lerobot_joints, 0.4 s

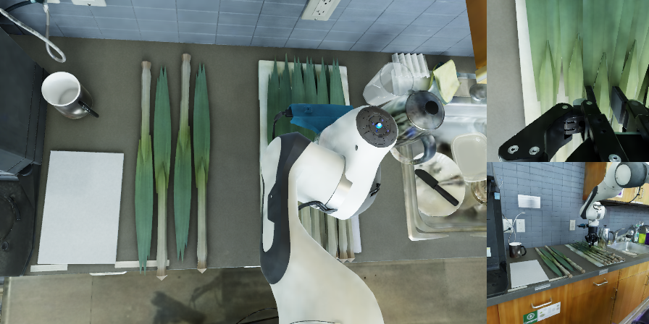R joints 38 30 -56 -113 30 125 154, 579 -140 206, -3 1 -100, -14 -99 -1, 23. Camera 489 141 998, 15 -16 -97, -16 -98 14
{"j1.pos": 37.6, "j2.pos": 29.7, "j3.pos": -55.6, "j4.pos": -113.3, "j5.pos": 30.1, "j6.pos": 125.4, "j7.pos": 154.3, "grip.pos": 26}

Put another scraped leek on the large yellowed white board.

{"j1.pos": 38.9, "j2.pos": 30.3, "j3.pos": -56.9, "j4.pos": -113.2, "j5.pos": 31.5, "j6.pos": 126.6, "j7.pos": 153.9, "grip.pos": 0}
